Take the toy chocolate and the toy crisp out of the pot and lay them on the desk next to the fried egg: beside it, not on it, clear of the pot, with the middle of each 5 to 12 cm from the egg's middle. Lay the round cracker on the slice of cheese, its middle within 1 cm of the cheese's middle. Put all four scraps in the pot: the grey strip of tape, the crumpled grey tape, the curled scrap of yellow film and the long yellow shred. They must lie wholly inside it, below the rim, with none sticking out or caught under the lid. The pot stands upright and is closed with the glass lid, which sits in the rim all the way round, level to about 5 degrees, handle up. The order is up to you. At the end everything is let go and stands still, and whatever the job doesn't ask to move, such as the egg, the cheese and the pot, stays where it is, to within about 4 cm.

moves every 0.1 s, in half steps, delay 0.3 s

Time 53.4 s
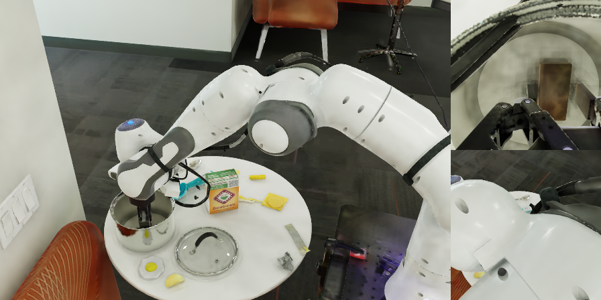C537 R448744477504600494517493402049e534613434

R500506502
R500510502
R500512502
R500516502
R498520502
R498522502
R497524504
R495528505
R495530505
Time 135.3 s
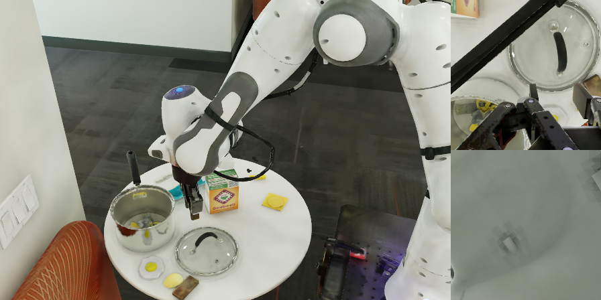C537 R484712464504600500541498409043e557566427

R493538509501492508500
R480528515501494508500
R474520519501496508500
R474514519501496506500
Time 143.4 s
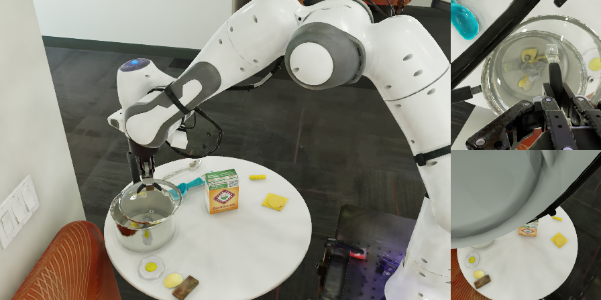C537 R452702478500600501517501402014e546579430

R493480505
R496468502
R498462502
R498464502
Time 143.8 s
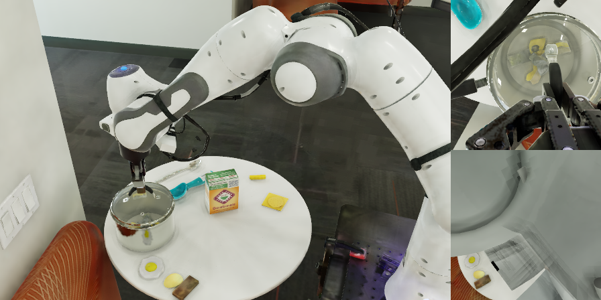C537 R446706480501600501516501401014e542587432

R504474500
R508484497
R510492497
R510498497
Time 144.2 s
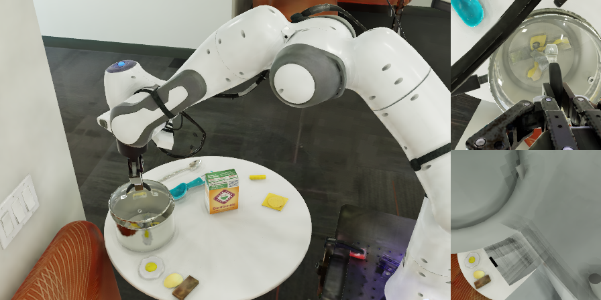C537 R445704481501600500515500401014e542587432

R508502497
R508502497
R506502497
R504500500
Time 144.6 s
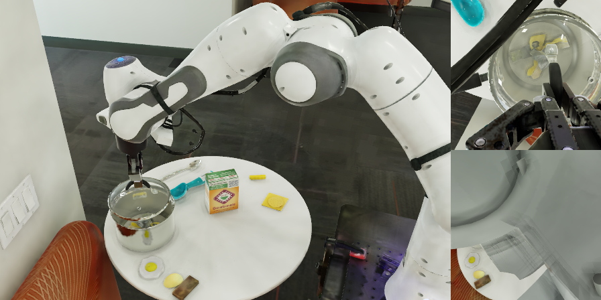C537 R445702481501600500515500401014e542586432

hold
hold
hold
hold
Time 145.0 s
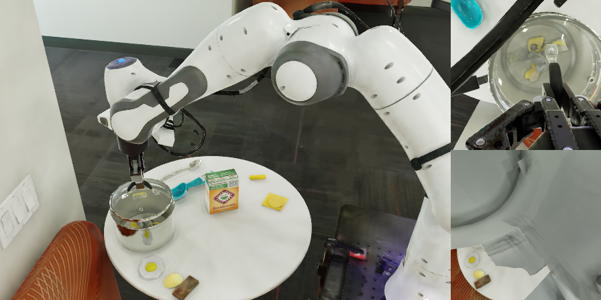C537 R446702480502600499516499401014e542586432

R496502502
R496502502
R496502500
hold
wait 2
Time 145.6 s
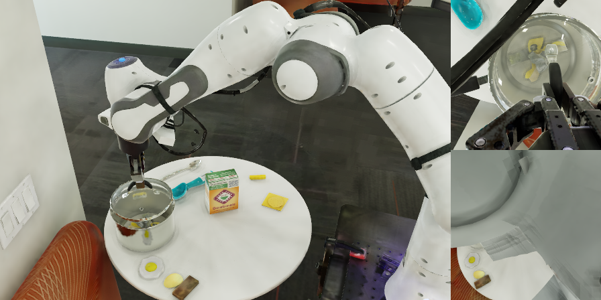C537 R446702480501600499516499401014e543586432

hold
R498508500
R498514502
R498520502
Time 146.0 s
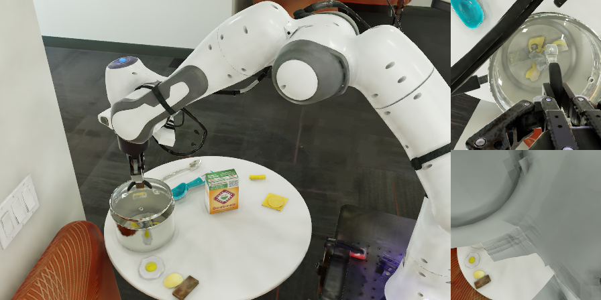C537 R446702480501600500516500401014e543586432

R497524504
R495528505
R493532505
R495534505
R494534503
R496530502
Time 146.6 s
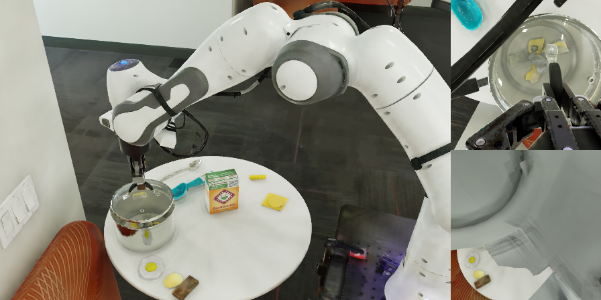C537 R447704480501600500515499401014e543586432

R496526502
R494520503
R494514503
R492512503
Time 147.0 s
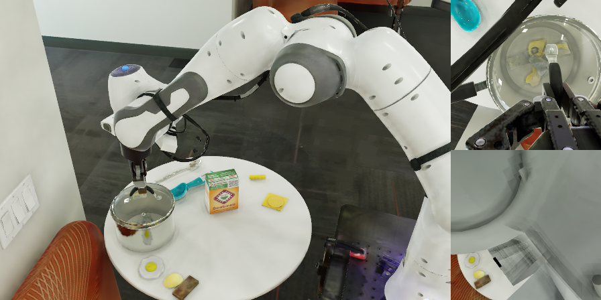C537 R447707480501600500515500401014e542587432

R492510503
R492510503
R492510503
R492508503
R494508503
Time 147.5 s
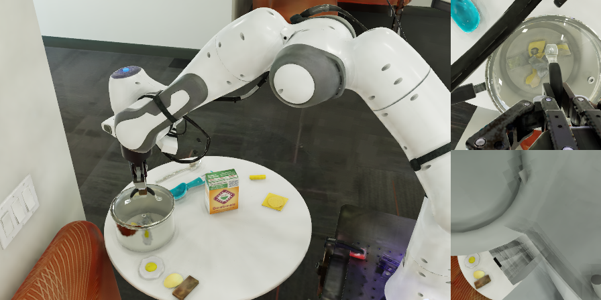C537 R447708480501600500515500401014e542588433

R496506500
R496504500
hold
hold
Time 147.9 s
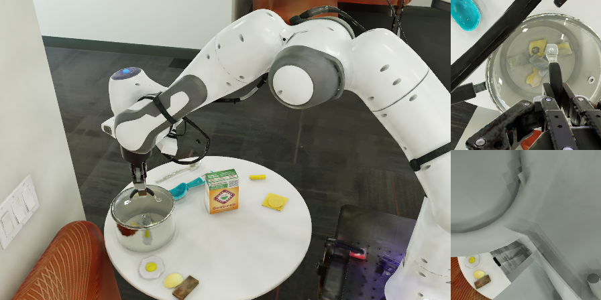C537 R447709480501600500515500401014e541588433

hold
hold
hold
hold
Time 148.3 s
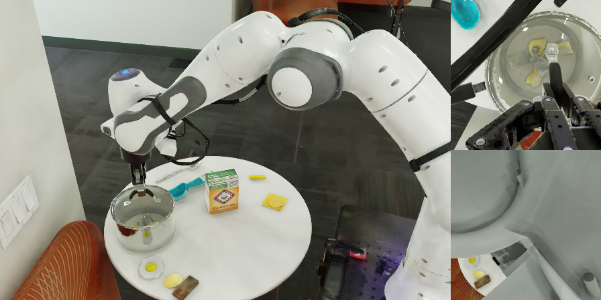C537 R446709481501600500515500401015e541589433

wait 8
R502502500
R502504500
R502504500500500502526
R502504500500500502526
R500502500500500502525
R502504500500500500516
R504506498500500500507
